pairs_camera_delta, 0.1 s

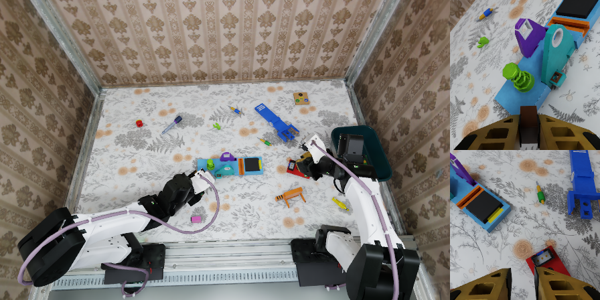R 251 33 883, -49 -14 86, 74 -59 32, 19. L -84 95 922, 43 -37 83, 62 78 3, 12. Camera 939, -2 -49 -87

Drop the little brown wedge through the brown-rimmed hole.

R: rotation rx=+0.1 ry=+0.0 rz=-0.1 grip=-1 | L: position x=+11 y=-28 z=-20 rotation rx=+4.4 ry=+6.6 rz=-17.3 grip=-12
